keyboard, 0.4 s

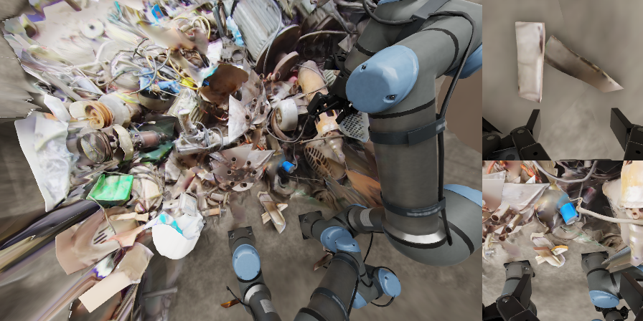R 312 476 166, 2 89 -46, 100 0 4, 88. L 533 839 -459, -14 96 -23, -40 -27 -88, 72. Camera 913, 9 99 8, 100 -9 0

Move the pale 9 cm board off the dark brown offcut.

L> d32 f21 w21 k2 e2 l1 x1
